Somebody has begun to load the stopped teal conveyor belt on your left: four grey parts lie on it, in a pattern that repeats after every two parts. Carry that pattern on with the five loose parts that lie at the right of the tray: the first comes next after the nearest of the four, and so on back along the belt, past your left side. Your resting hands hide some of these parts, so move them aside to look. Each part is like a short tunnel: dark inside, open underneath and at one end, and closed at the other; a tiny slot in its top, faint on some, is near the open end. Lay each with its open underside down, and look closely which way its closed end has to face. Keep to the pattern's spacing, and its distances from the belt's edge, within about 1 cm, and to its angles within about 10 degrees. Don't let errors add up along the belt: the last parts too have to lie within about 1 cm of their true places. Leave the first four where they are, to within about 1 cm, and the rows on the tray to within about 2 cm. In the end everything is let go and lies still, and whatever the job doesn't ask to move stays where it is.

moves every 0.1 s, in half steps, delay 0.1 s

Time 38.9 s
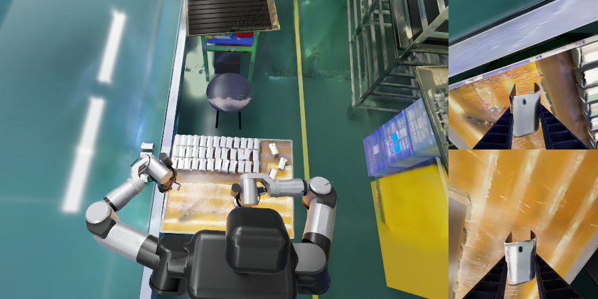C570 R522810298500600500533500406035e590736296 L436810320500600500536500593035e399718270

R484500499500508500490 L468502498500494500490e491500482
R486500499500506500490 L468500496500494500504
R484502499500506500490 L468500498
R484500501500506500490 L470500499500496500490
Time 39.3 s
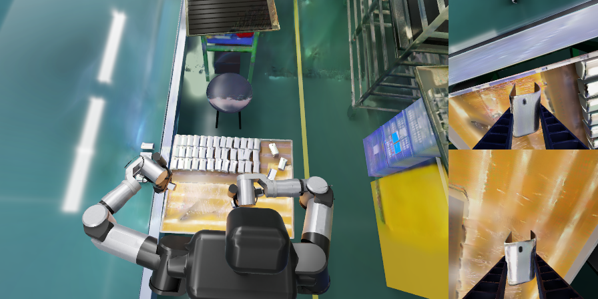C570 R519810297500600499528499404035e588736297 L430810319500600500533500594035e398717267

R484500501500508500490e484492507 L470500497500494500490
R489500502e488488508 L478500498500496500504
R488502498500504500490 L476502498500496500500
R486502497500506500490 L474500499500494500490
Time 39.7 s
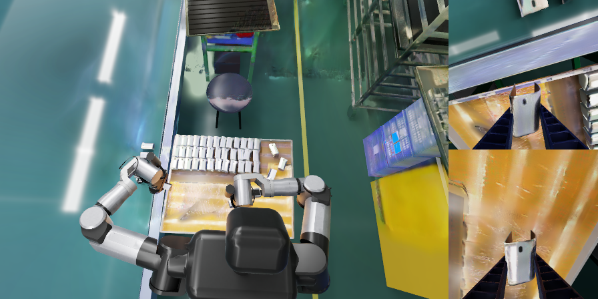C570 R516810298500600499523499403035e585736298 L425810319500600500530500595035e397715265

R482502499500506500490 L468500498500494500490
R484502501502506498490 L470500499500496500504
R486502499502506498490 L468502496500494500500
R486502499500506500490 L470500499500494500490
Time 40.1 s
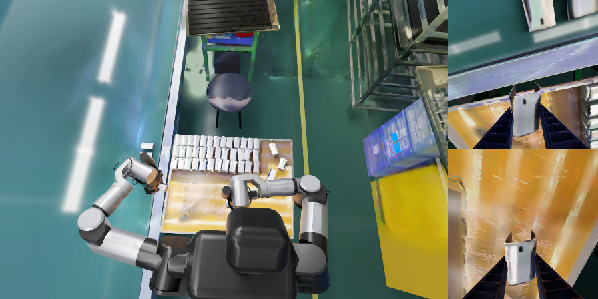C570 R513811297500600500518500402035e582736298 L419810319500600500527500596035e396713264

R486502499500508500490 L468500498500494500490
R488500500 L478500500502496500504
R488502500500504500490e487492506 L476500498
R487502502500506500490e487492506 L474500497500496500490
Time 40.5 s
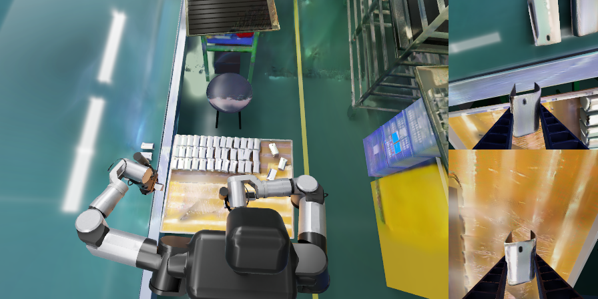C570 R510811297500600500514500401035e579737298 L414810318500600500524500597035e395712262

R486504499500506500490 L468502498500494500490
R484504497500506500490 L468502498500494500504
R484504499500506500490 L468500498
R484504499500506500490 L468500498500494500490
